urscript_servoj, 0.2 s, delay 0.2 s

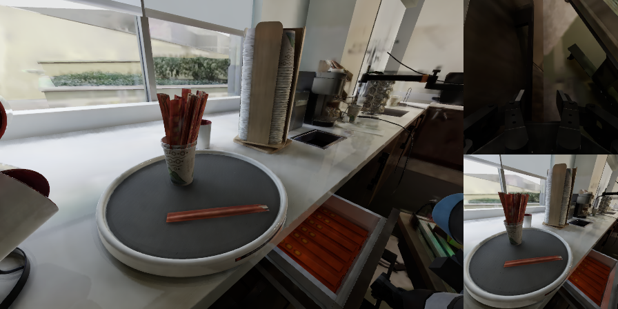R joints -153 -64 155 -169 -124 148, 213 103 -123, 10 -57 -81, -87 35 -35, 40. Camera 427 456 309, 40 -82 -41, -89 -45 4
servoj([-2.6785, -1.1248, 2.7040, -2.9485, -2.1634, 2.5756])
rq_move(135)

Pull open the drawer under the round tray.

servoj([-2.6354, -1.1459, 2.7137, -2.9050, -2.1482, 2.6213])
rq_move(134)
